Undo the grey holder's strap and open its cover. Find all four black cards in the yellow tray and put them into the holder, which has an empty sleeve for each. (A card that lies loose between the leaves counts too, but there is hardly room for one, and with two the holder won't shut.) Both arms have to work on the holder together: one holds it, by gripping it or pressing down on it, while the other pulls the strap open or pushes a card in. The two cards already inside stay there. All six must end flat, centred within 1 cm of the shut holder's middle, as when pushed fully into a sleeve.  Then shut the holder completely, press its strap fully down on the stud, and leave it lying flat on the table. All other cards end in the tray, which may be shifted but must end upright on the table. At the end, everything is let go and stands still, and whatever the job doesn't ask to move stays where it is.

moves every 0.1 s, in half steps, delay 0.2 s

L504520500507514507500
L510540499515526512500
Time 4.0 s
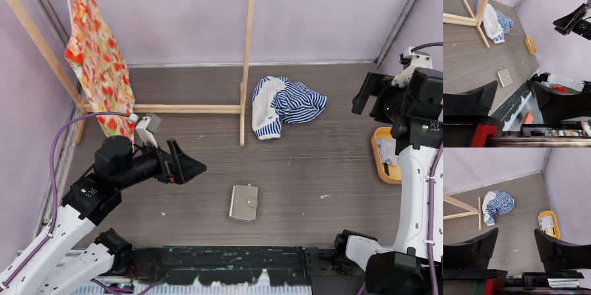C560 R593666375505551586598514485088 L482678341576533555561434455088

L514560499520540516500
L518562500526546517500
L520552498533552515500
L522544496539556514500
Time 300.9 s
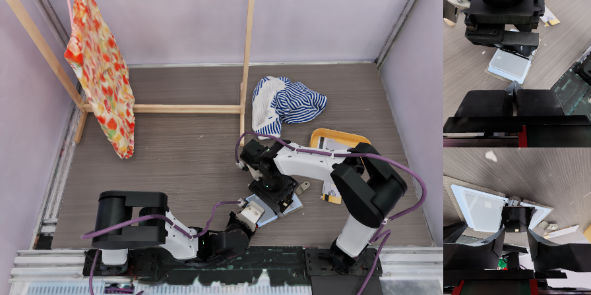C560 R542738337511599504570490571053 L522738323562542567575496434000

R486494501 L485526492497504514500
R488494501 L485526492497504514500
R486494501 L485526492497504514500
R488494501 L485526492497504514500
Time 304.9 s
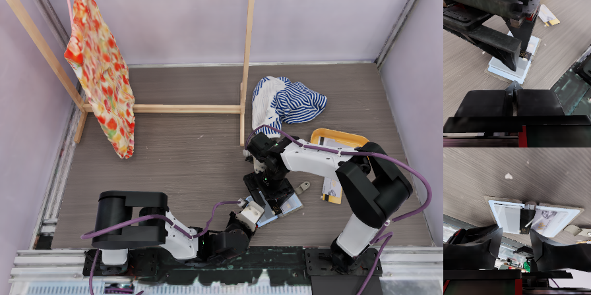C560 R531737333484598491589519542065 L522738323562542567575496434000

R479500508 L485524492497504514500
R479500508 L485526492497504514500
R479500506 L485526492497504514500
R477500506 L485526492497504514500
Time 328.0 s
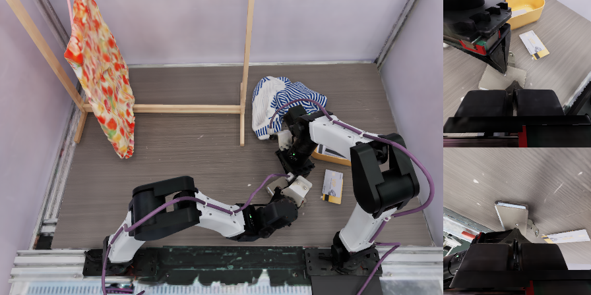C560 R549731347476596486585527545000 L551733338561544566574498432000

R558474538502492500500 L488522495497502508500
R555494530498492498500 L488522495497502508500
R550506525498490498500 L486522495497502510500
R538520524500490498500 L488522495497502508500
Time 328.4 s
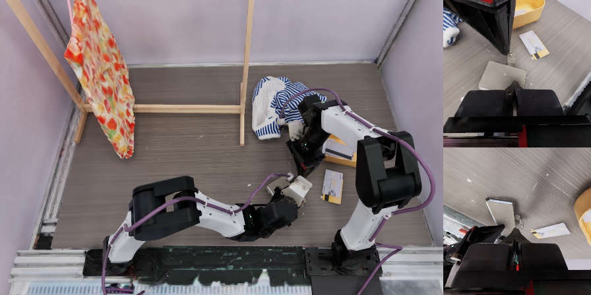C560 R557728353475596488585528545000 L551733338561544566574498432000

R530532523502494498500 L488522495497502508500
R514522518506492499500 L488520495497502508500
R509514515506494499500 L488522495495502508500
R495510508506494501500 L486522495495502510500
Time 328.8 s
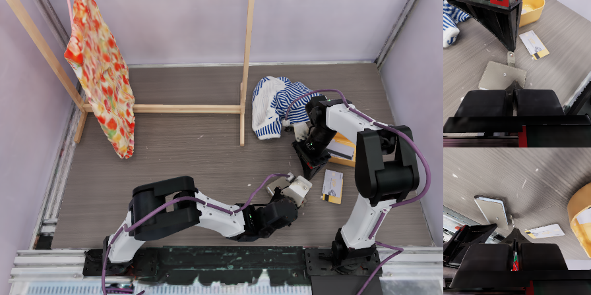C560 R561731354476596484584528546000 L551733338561544566574498432000

R486506501 L488522495497502508500
R476506496 L488520495497502508500
R471502491 L488520495497502508500
R461498484 L488520495497502508500
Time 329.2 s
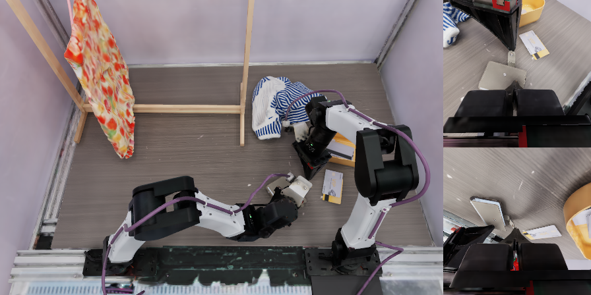C560 R562733355478597486584526547000 L551733338561544566574498432000

R452494479499500506500 L488520495497502508500
R444488474497500510500 L488520495497502508500
R437486470495502514500 L488520495497502508500
R431488465492502517500 L488520495497502508500
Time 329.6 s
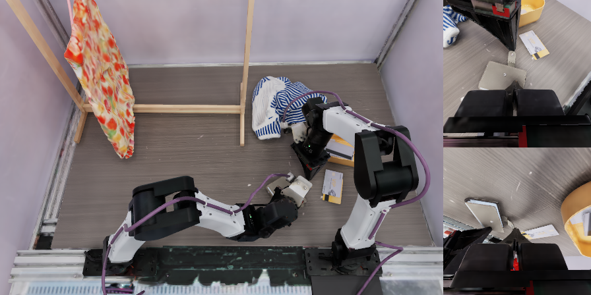C560 R562733355484598488584520550000 L551733338561544566574498432000

R426488460492502519500 L488520495497502508500
R434490461492502515500 L488520495497502508500
R460488478499504508500 L488520495497502508500
R473486489504504504500 L488520495497502508500
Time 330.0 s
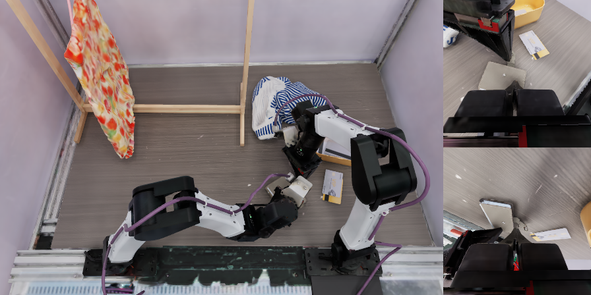C560 R554732351480597485583525550000 L551733338561544566574498432000

R482486496506502503500 L488520495497502508500
R482488498506502503500 L488520495497502508500
R482490496506500503500 L488520495497502508500
R481492494 L488520495497502508500
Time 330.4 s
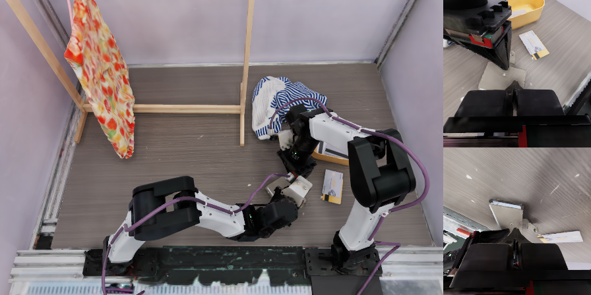C560 R550733348478596483583527548000 L551733338561544566574498432000

R481492494 L488520495497502508500
R484490498506500503500 L488520495497502508500
R490488503506500503500 L488520495497502508500
R494488503506500503500 L488520495497502508500
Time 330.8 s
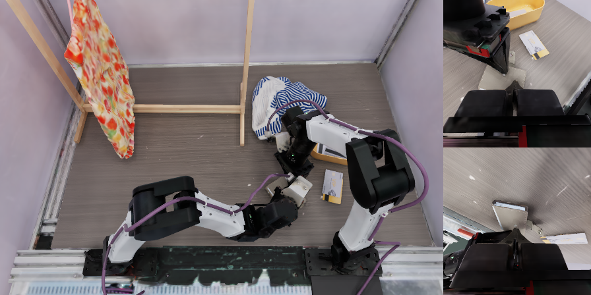C560 R549733347478596483583527548000 L551733338561544566574498432000

R496488504506500503500 L488520495497502508500
R496488504506500503500 L488520495497502508500
R496488504506500503500 L488520495497502508500
R496488504 L488520495497502508500
R496492502 L488520495497502508500
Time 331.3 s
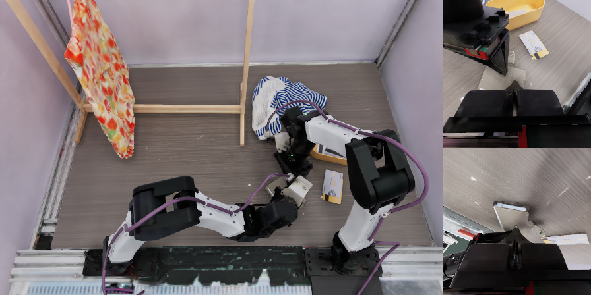C560 R548733347478596484584527548000 L551733338561544566574498432000

L488520495497502508500
L488520495497502508500
L488520495497502508500
L488520495497502508500
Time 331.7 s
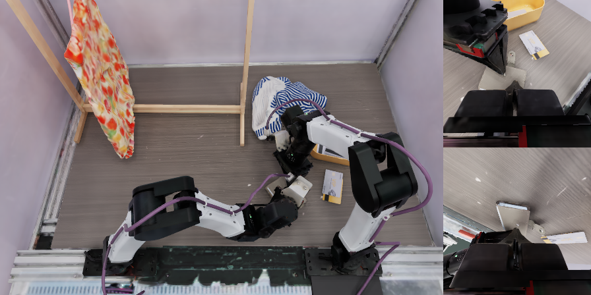C560 R547732347477596486583527548000 L551733338561544566574498432000

L488520495497502508500
L488520495497502508500
L488520495497502508500
L488520495497502508500
L488520495497502508500
L488520495497502508500
L488520495497502508500
L488520495497502508500
L488520495497502508500
L488520495497502508500
L488520495497502508500
L488520495497502508500
L488520495497502508500
L488520495497502508500
L488520495497502508500
L488520495497502508500
L488520495497502508500
L488520495497502508500
L488520495497502508500
L488520495497502508500
L488520495497502508500
L488520495497502508500
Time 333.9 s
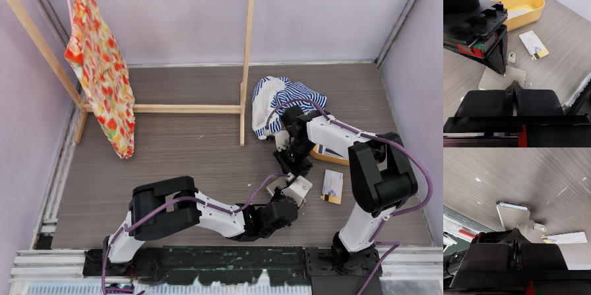C560 R547732347477596486583527548000 L551733338561544566574498432000

L488520495497502508500
L488520495497502508500
L488520495497502508500
L488520495497502508500
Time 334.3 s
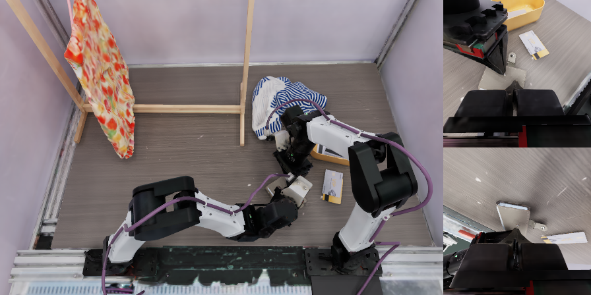C560 R547732347477596486583527548000 L551733338561544566574498432000

L488520495497502508500
L488520495497502508500
L488520495497502508500
L488520495497502508500
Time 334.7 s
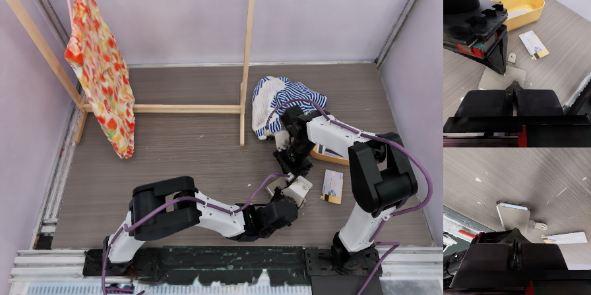C560 R547732347477596486583527548000 L551733338561544566574498432000

R527502515 L488520495497502508500
R553502531500498500500 L488520495497502508500
R561502536 L488520495497502508500
R574496548502494500500 L488520495497502508500
R575490554504490500500 L488520495497502508500
R569488551504488500500 L488520495497502508500
R560508540504490498500 L488520495497502508500
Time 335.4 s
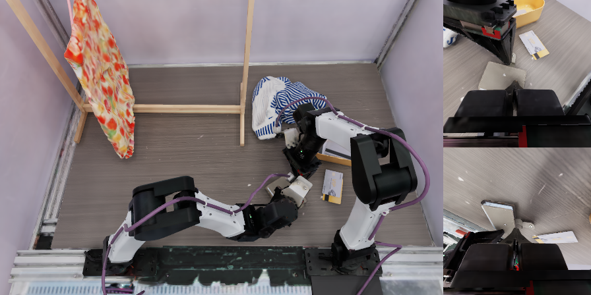C560 R556734351476596485584528547000 L551733338561544566574498432000

R546528527502490498500 L488520495497502508500
R529536515502490498500 L488520495497502508500
R517536512504494498500 L488520495497502508500
R513524511504496496500 L488520495497502508500
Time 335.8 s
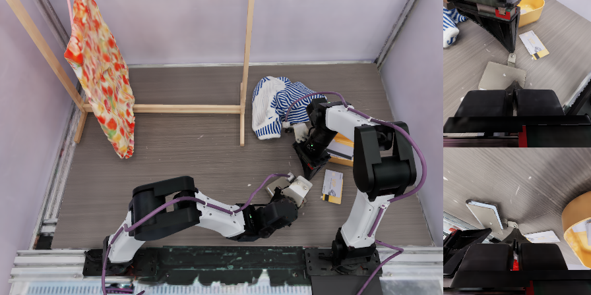C560 R563737356476596483582530549000 L551733338561544566574498432000

R512514505504496496500 L488520495497502508500
R504514500504496496500 L488520495497502508500
R494514495504496496500 L488520495497502508500
R489510493504498496500 L488520495497502508500
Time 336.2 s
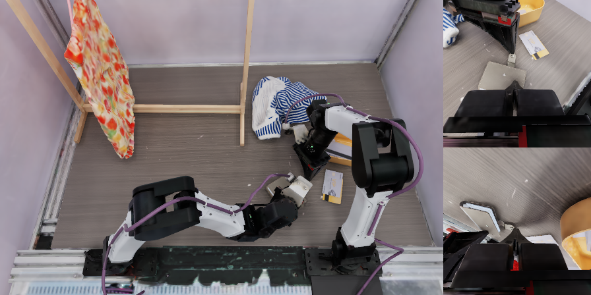C560 R563738356476596483582530549000 L551733338561544566574498432000

R483504488 L486522495497502508500
R475496485 L484524494497502510500
R470490481 L484524494497502510500
R466484476 L484524496497500510500
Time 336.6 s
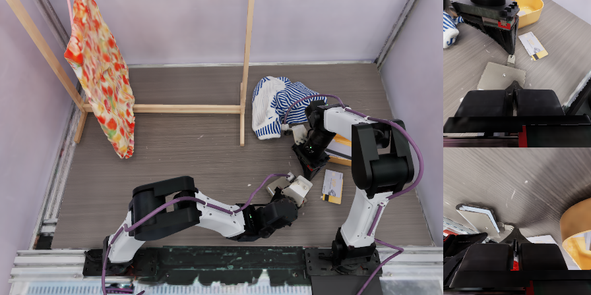C560 R563739357478596485582526551000 L552732338562543566573498432000

R465482472495502506500 L484522498497500510500
R463478470495502508500 L484520498497498510500
R455474467495502510500 L484520498497498510500
R450470461493502511500 L484520498497498510500
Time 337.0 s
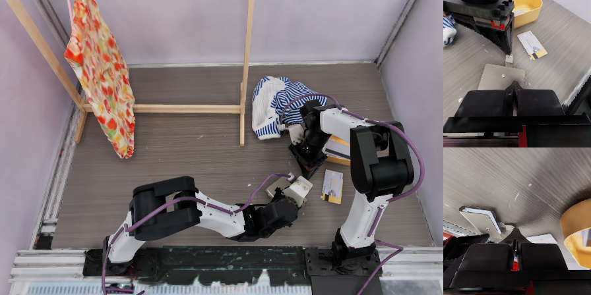C560 R562738357482598488582521553000 L552733337563544565573497431000

R444468456491504513500 L484520498497500510500
R441470450488506515500 L484520498497500510500
R454474455491504509500 L484520498497500510500
R471476467495506506500 L484520498497500510500
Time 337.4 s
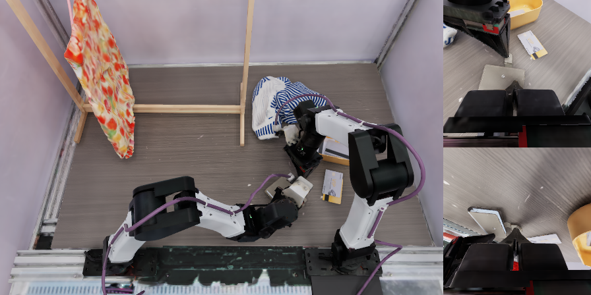C560 R556736355481597488581523554000 L552733337562544565573498432000

R478478476500506504500 L484520498497500510500
R482480478 L484520498497500510500
R484482480 L484520498497500508500
R483484484 L484520498497500510500
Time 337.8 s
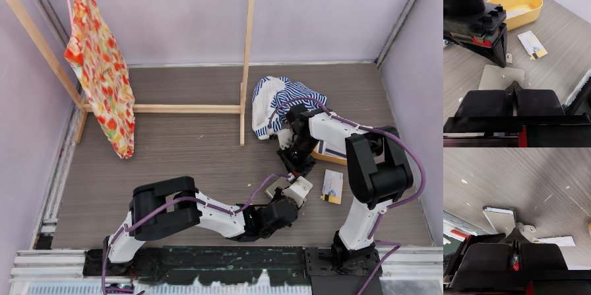C560 R551735350478596485581527552000 L552733337562544565573498432000

R481486486 L484520498497500510500
R485486490 L484520498497500510500
R491486493 L484520498497500510500
R496484496 L484520498497500510500
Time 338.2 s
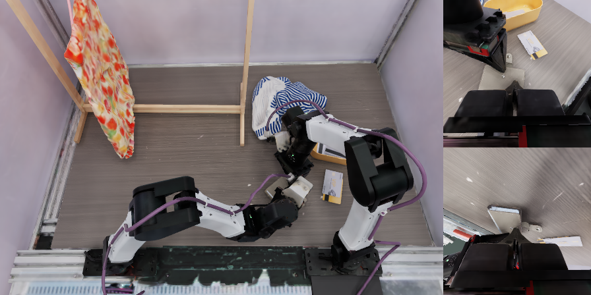C560 R549735348478596484582527551000 L552733337562544565573498432000

R498484498 L484520498497500510500
R498486498 L484520498497500510500
R498486498 L484520498497500508500
R498488498 L484520498497500510500
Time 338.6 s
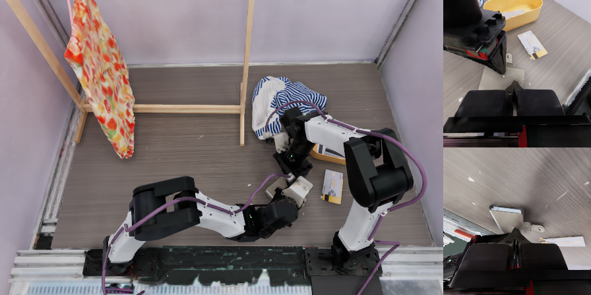C560 R548735347478596484582527550000 L552733337562544565573498432000

R500492498 L484520498497500510500
L484520498497500510500
L484520498497500508500
L484520498497500510500
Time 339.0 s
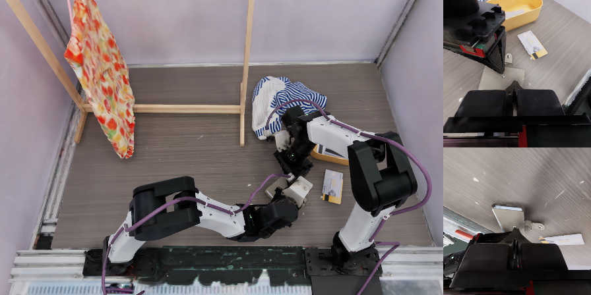C560 R548733348477596486582527551000 L552733337562544565573498432000

L484520498497500510500
L484520498497500510500
L484520498497500510500
R524502519498494500500 L484520498497500510500
R549502535498490498500 L484520498497500510500
R560502544498486500500 L484520498497500510500
R569500557500484498500 L484520498497500510500
R565498557502482498500 L484520498497500510500
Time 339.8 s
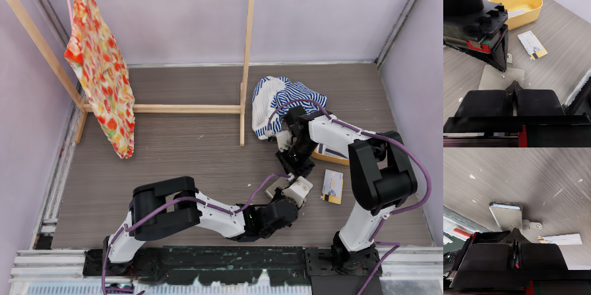C560 R551733349477596485581528551000 L552733337562544565573498432000

R559496552502480498500 L484520498497500510500
R556498544502482498500 L484520498497500510500
R541498530500486496500 L484520498497500510500
R528498519500490496500 L484520498497500510500
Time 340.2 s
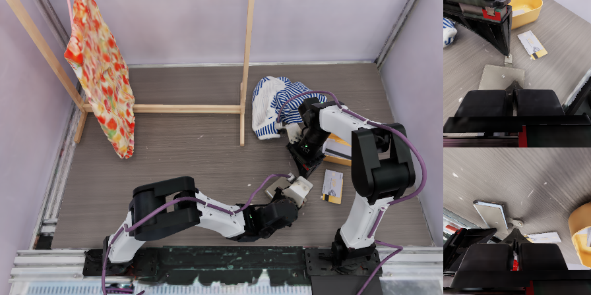C560 R559733356476596484578529555000 L552733337562544565573498432000

R517510514500492496500 L484520498497500510500
R513518513500494496500 L484520498497500508500
R511524513500496496500 L484520498497500510500
R511522513 L484520498497500510500
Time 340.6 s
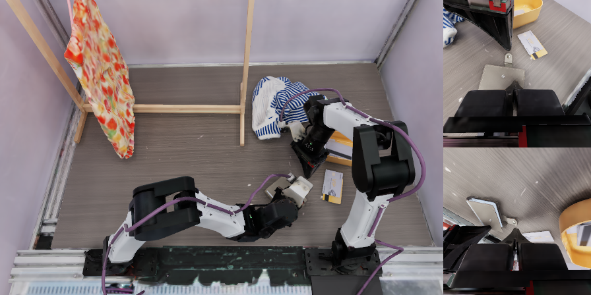C560 R562734357476596483576529558000 L552733337562544565573498432000

R511524513 L484520498497500510500
R511526509 L484520498497500510500
R511532507 L484520498497500510500
R512534503 L484520498497500510500
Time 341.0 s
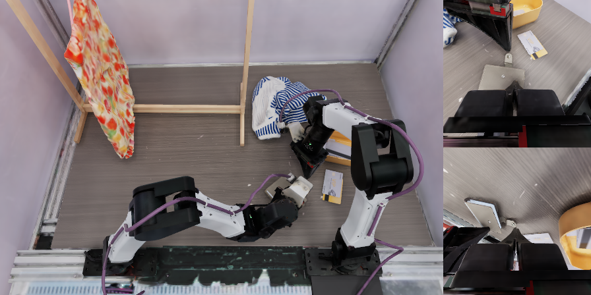C560 R562735358476596483576529559000 L552733337562544565573498432000

R512532503 L484520498497500510500
R512524505 L484520498497500510500
R512518505 L484520498497500510500
R512516505 L484520498497500510500
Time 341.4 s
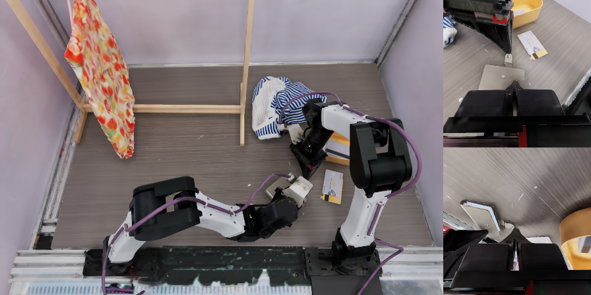C560 R562738357476596483576529558000 L552733337562544565573498432000

R512516503 L484520498497500510500
R512514503499498494500 L484520498497500510500
R510512501 L484520498497500510500
R508508503 L484520498497500510500
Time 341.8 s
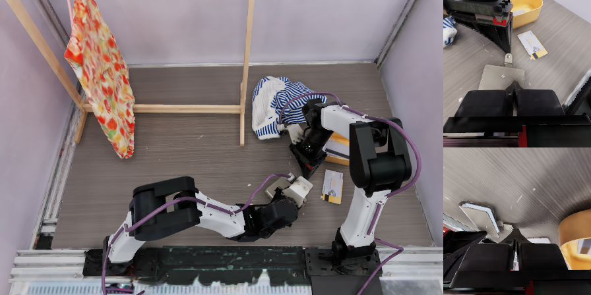C560 R562739358477596483576529559000 L552733337562544565573498432000

R506502503 L484520498497500510500
L484520498497500510500
L484520498497500510500
L484520498497500510500
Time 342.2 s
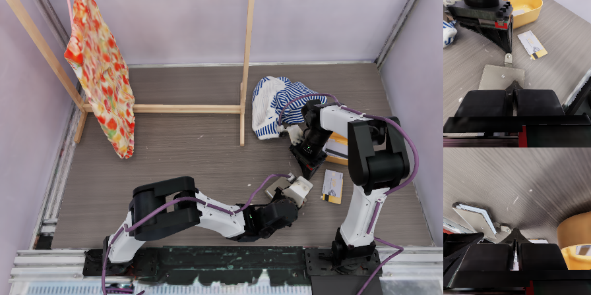C560 R563740358479596483576527559000 L552733337562544565573498432000

L484520498497500510500
L484520498497500510500
L484520498497500510500
L484520498497500510500
R492498495 L484520498497500510500
R485498490 L484520498497500510500
R483492488 L484520498497500508500
R481484486 L484520498497500510500
R479476488 L484520498497500510500
R475472485 L484520498497500510500
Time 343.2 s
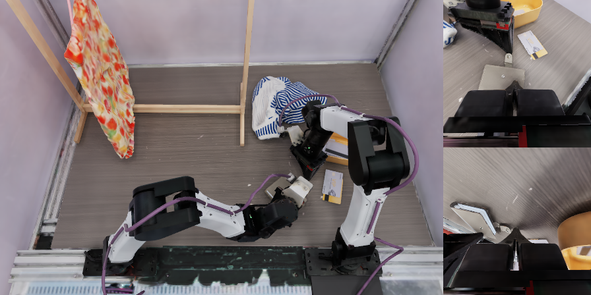C560 R563740358479596483576527559000 L552733337562544565573498432000

R476468483 L484520498497500510500
R476470479 L484520498497500508500
R476472477 L484520498497500510500
R473476473 L484520498497500510500
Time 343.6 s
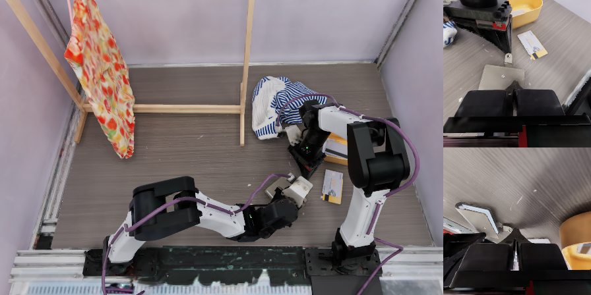C560 R562739357480597484576525560000 L552733337562544565573498432000

R469478471496500504500 L484520498497500510500
R467478469495502506500 L484520498497500510500
R467482469493502507500 L484520498497500510500
R467484469493502509500 L484520498497500510500
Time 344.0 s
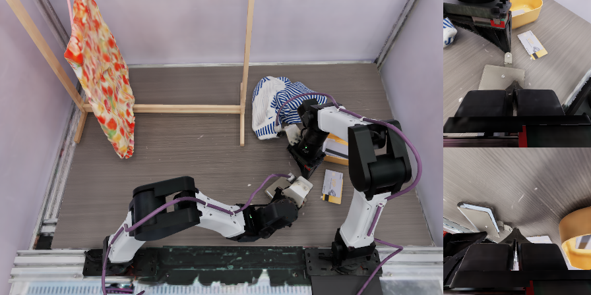C560 R561737357482597486576523561000 L552733337562544565573498432000

R469486471493502509500 L484520498497500510500
R469486471491502509500 L484520498497500508500
R469486471491502509500 L484520498497500508500
R469486471491502509500 L484520498497500510500
R469488471491502509500 L484520498497500510500
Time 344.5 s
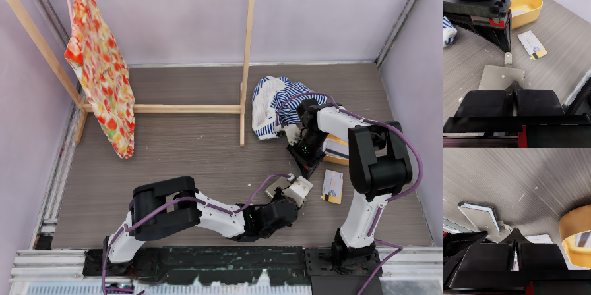C560 R561737357483598487577521561000 L552733337562544565573498432000

R471490471491502511500 L484520498497500510500
R473496473489502511500 L484520498497500508500
R475498473489502511500 L484520498497500508500
R477500474489502511500 L484520498497500508500
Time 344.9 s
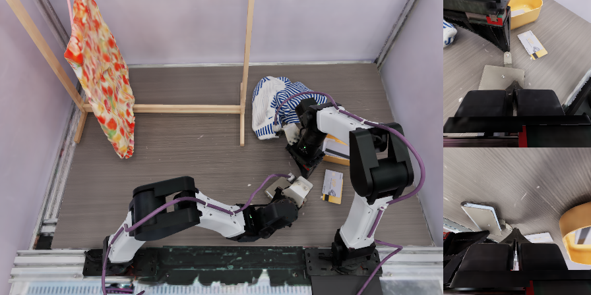C560 R560735357484598488577520561000 L552733337562544565573498432000

R482500476489500509500 L484520498497500508500
R499500494 L484520498497500508500
R509500511 L484520498497500508500
R515502516507500495500 L484520498497500508500
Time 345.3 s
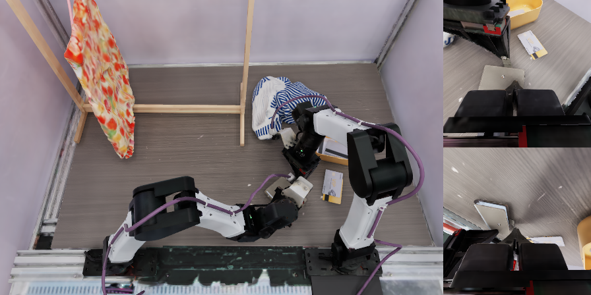C560 R556735352477596482575529559000 L552733337562544565573498432000

R513502515507500495500 L484520498497500508500
R511502515507498495500 L484520498497500508500
R511502515507498495500 L484520498497500508500
R511502515506500497500 L484520498497500508500
R507500515 L484520498497500508500
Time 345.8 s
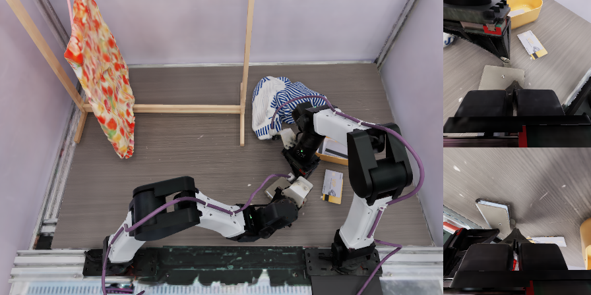C560 R556735352478596481575529559000 L552733337562544565573498432000

R505500513 L484520498497500508500
R501500510 L484520498497500508500
R497498508 L484520498497500508500
R497498506 L484520498497500508500
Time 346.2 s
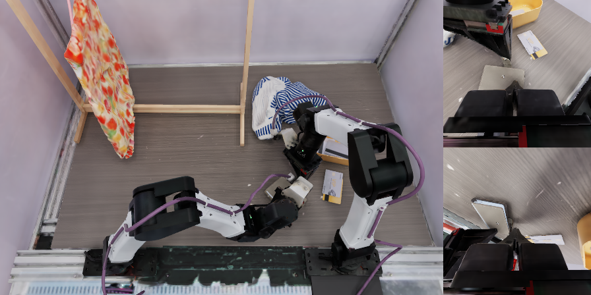C560 R557735352479596482576528558000 L552733337562544565573498432000

R498498504 L484520498497500508500
R498498504 L484520498497500508500
R498498502 L484520498497500508500
L484520498497500508500
R498498502 L484520498497500508500
L484520498497500508500
L484520498497500508500
L484520498497500508500
L484518498497500508500
L484520498497500508500
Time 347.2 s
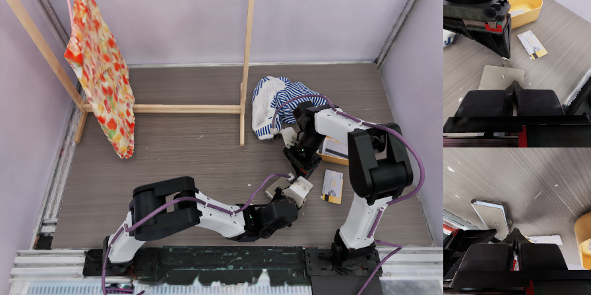C560 R557735353479596483576527559000 L552733337562544565573498432000

R492496495 L484520498497500508500
R487494491 L484520498497500508500
R481490486 L484520498497500508500
R478488484 L484520498497500508500
R474486479 L484520498497500508500
R472486475 L484520498497500508500
R473488473 L484520498497500508500
R473492469 L484520498497500508500
R481498470 L484520498497500508500
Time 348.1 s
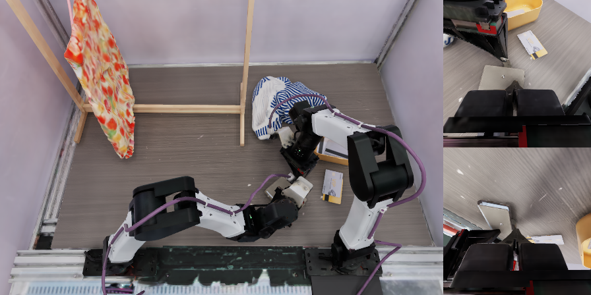C560 R554734352479597485575526560000 L552733337562544565573498432000

R481500468494502499500 L484520498497500508500
R484502464492502499500 L484518498497500508500
R484504464492502499500 L484520498497500508500
R482504462492502499500 L484518500497500508500
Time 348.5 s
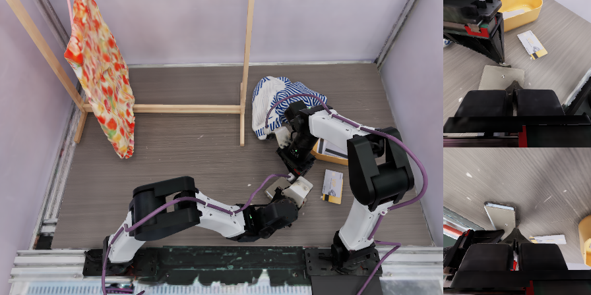C560 R552732352479597485575526561000 L552733337562544565573498432000

R480504460492502501500 L484520498497500508500
R480506458492502501500 L484518498497500508500
R482506460492504501500 L484518498497500508500
R486506462492504501500 L484518498497500508500
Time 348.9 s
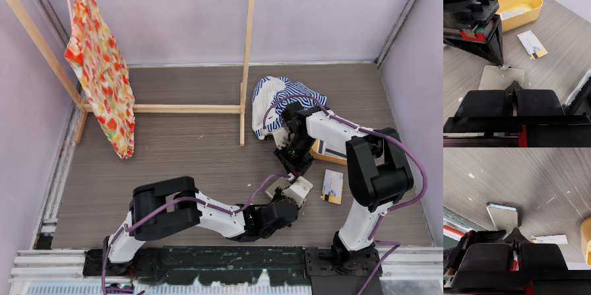C560 R550732351480597486575524561000 L552733337562544565573498432000

R487506465492504501500 L484518498497500508500
R489506465490502501500 L484518498497500508500
R491506465490502501500 L484518498497500508500
R491506467490502501500 L484518498497500508500
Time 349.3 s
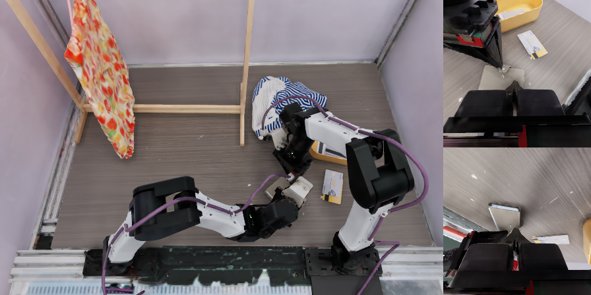C560 R549732350480597487576524561000 L552733337562544565573498432000

R493506469492502501500 L484518498497500508500
R496504476492502501500 L484518498497500508500
R501502488 L484518498497500508500
R504498502 L484518498497500508500
